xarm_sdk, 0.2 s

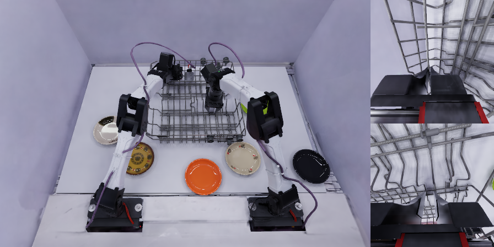R 443 -94 25, 22 -3 -98, -13 -99 0, 26. L 682 109 50, 73 -33 -60, -64 -1 -77, 5. Camera -117 47 858, 50 -1 -86, -1 -100 1
right.set_servo_cartesian([443.0, -94.5, 25.4, 179.8, -12.7, -7.1])
right.set_gripper_position(264)
left.set_servo_cartesian([681.9, 109.3, 50.0, -127.8, -12.6, -104.8])
left.set_gripper_position(49)

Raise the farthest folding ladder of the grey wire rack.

right.set_servo_cartesian([432.6, -103.2, -1.2, 176.9, -9.8, -6.6])
right.set_gripper_position(262)
left.set_servo_cartesian([683.2, 105.8, 63.1, -126.6, -12.7, -105.3])
left.set_gripper_position(0)
